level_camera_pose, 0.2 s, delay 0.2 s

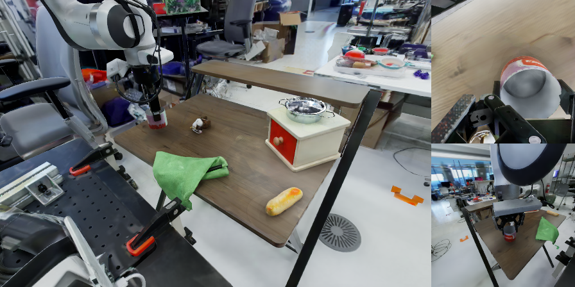R -220 340 648, 0 100 -3, -39 3 92, 64. Camera 408, -4 59 81, 100 6 0
R445585412500600497461503592064

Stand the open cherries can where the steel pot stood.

R445589410500600500461500592024
